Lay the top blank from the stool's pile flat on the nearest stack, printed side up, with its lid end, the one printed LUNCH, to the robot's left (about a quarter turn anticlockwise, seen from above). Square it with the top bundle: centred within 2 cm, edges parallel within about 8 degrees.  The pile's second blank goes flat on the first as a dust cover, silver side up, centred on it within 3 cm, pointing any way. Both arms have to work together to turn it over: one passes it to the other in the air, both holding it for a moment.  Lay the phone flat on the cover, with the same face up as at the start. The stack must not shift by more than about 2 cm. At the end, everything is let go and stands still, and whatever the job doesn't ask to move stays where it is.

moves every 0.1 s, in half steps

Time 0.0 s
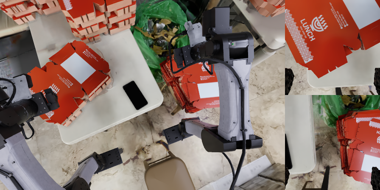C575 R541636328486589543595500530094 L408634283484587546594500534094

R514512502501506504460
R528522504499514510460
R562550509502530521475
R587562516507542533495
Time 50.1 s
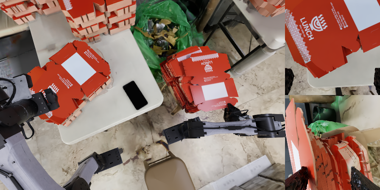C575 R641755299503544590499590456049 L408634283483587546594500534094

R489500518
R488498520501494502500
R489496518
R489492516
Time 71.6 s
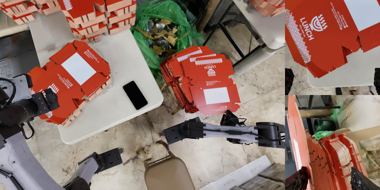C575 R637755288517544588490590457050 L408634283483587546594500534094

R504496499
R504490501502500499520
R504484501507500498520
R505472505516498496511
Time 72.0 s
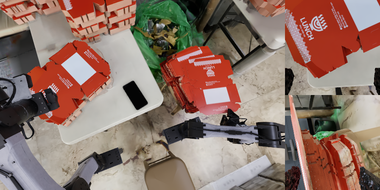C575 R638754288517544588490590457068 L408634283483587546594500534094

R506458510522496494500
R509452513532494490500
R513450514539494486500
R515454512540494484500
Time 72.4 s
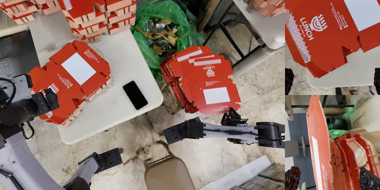C575 R638748291516530594494595470069 L408634283483587546594500534094

R516460511537494485500
R511478507527496491500
R503496503519498497500
R498508499512500501500
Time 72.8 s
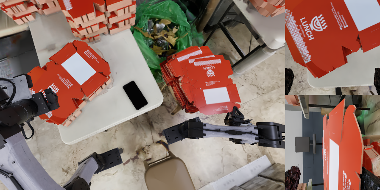C575 R641742292516518597502598482069 L408634283483587546594500534094

R496516499507500504500
R494520498507500506500
R492522498505500505500
R492520498503500505500
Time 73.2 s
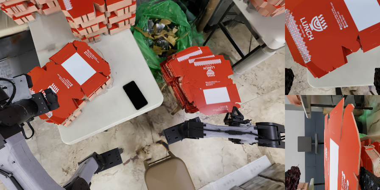C575 R640743292516516598501599484069 L408634283483587546594500534094

R496510499
hold
hold
hold
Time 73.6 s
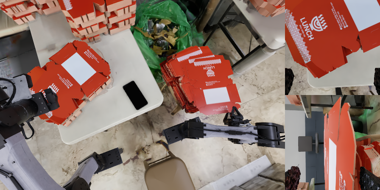C575 R641744292516515598501599484069 L408634283483587546594500534094

hold
hold
R498484501500500500460 L500500500500500500466
R497466503500500500460 L500500500500500500466
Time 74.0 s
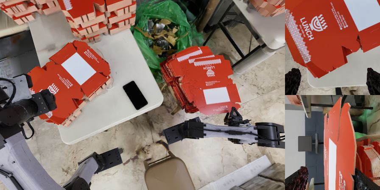C575 R640744292515515598501599484041 L408634283483587546594500534069

R496446505499500502460 L500500500500500500483
R500426506500500500470
R514422504499500496479
R516432502
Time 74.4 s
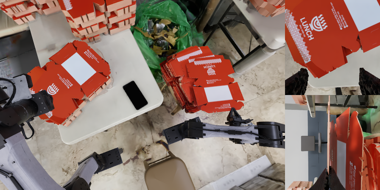C575 R639738293515514598501599486002 L408634283483587546594500534061

R510462503
R499478502
R497464503496502505500
R499444502
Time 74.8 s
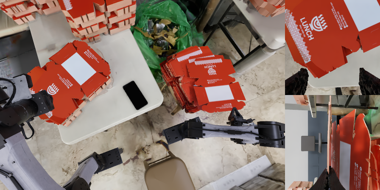C575 R639734293515513598501599486001 L408634283483587546594500534061

R501392504496500499499
R505350505495500495499
R483324522495494482499
R458324538491486471499
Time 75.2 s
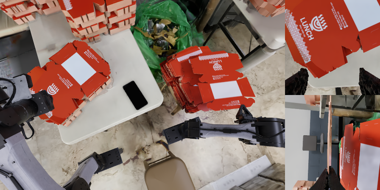C575 R640712294515513598509599485001 L408634283483587546594500534060

R431336554492480462499
R417348560491478456499
R403356558493476450499
R402358556494476445499
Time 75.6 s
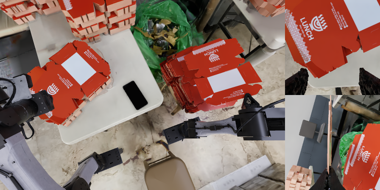C575 R631689302507512599532594486001 L408634283483587546594500534060

R396362554496474439499
R384370551497472437500
R373380548500472434500
R366388544502470432500
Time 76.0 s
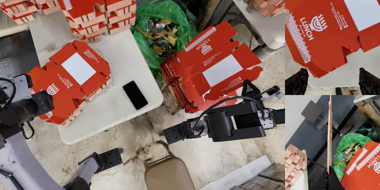C575 R613662312494511599569573496001 L408634283483587546594500534060

R357396537504470431500
R354404533507468429500
R350414525509468428500
R350420517511468428500
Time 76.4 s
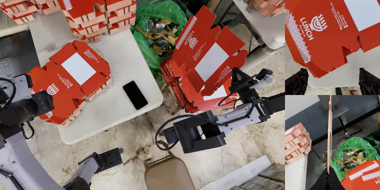C575 R589645318477509597589542517001 L408634283483587546594500534060

R351426507516468428500
R355428500518468426500
R358432490523468425500
R360436482525468424500
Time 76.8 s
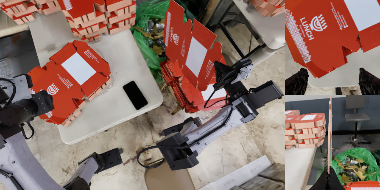C575 R567634319460509591592510539001 L408634283483587546594500534060

R362446473530468427500
R368450466532468428500
R379456458537466433500
R386456456541466434500
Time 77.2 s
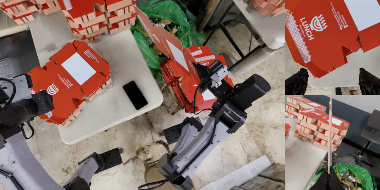C575 R540624313438509578572467561001 L408634283483587546594500534060

R396466457544464439500 L505502505502498494500
R400468456547464442500 L507502512504494486500
R412468465550464447500 L517504529507488469500
R418468473553464450500 L525506544509482453500
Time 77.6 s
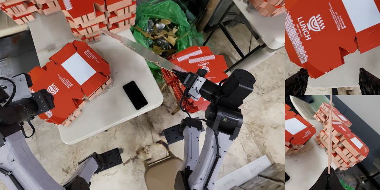C575 R520621304418513556539442571001 L409634285487587547593494536060

R427474493551468458500 L534504559513478439500
R435480511549474464500 L541502561513474431500
R445488526543482470500 L544494560514472427500
R450488532542488476500 L546490560513470423500
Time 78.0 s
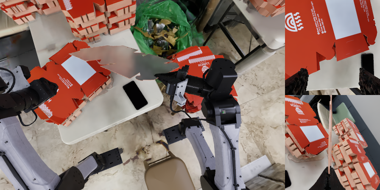C575 R507622302408520534510429570001 L413636294507586551582466546060

R457482530540494482500 L543486562513472423500
R460478526539496488500 L543482564513472421500
R479468523535504493500 L537474568513472421500
R496462522532510498500 L534468572513474423500
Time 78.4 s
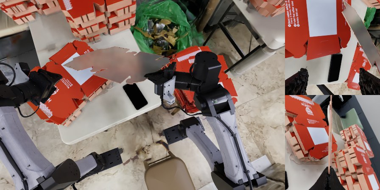C575 R499625303407525526498425566001 L418635302529578556557439555060

R507456519529514502500 L527462574513474423500
R508456515526512503500 L525460573513476423500
R507456512526512503500 L520456570513478423500
R507456512526512503500 L516454569513480423500
